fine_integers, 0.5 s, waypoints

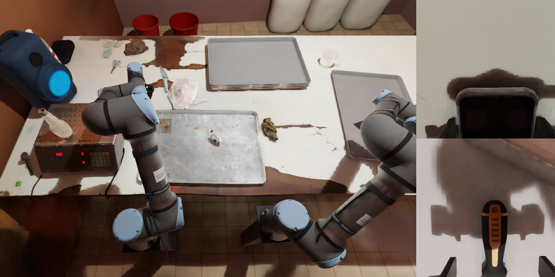R 387 -971 58, 0 0 -100, -27 96 0, 88. L 725 410 5, -2 26 -97, -100 -6 1, 88. Camera -132 17 1069, 49 -3 -87, -6 -100 0
38698,-97143,5776,4315,-31106,-63,8760,72456,40956,502,-21445,20270,2898,8753

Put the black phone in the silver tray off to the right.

38651,-97148,5852,4285,-31133,36,8760,72579,40860,624,-21527,20162,2877,4760
